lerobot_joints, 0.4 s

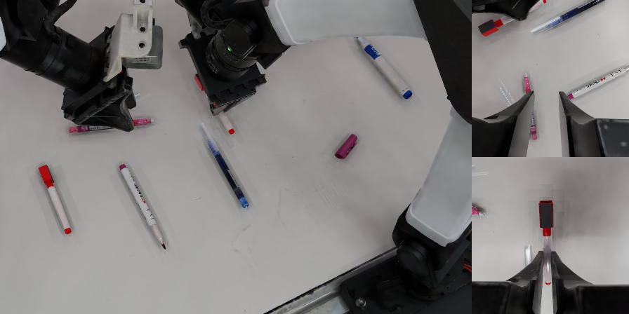R joints 21 94 56 -25 4 19, 328 -186 42, 45 9 -89, 3 -100 -8, 8. L joints -38 131 115 -60 41 74, 335 -62 92, -26 -64 -73, -90 43 -5, 29. Camera -116 13 703, 46 -23 -86, -45 -89 0
{"right_j1.pos": 20.6, "right_j2.pos": 94.1, "right_j3.pos": 55.6, "right_j4.pos": -24.9, "right_j5.pos": 4.5, "right_j6.pos": 19.0, "right_grip.pos": 10, "left_j1.pos": -37.6, "left_j2.pos": 131.0, "left_j3.pos": 114.8, "left_j4.pos": -60.4, "left_j5.pos": 41.2, "left_j6.pos": 73.6, "left_grip.pos": 33}

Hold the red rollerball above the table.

{"right_j1.pos": 21.0, "right_j2.pos": 94.7, "right_j3.pos": 53.3, "right_j4.pos": -28.4, "right_j5.pos": 7.2, "right_j6.pos": 19.7, "right_grip.pos": 0, "left_j1.pos": -34.9, "left_j2.pos": 133.1, "left_j3.pos": 115.4, "left_j4.pos": -60.6, "left_j5.pos": 38.3, "left_j6.pos": 71.4, "left_grip.pos": 34}
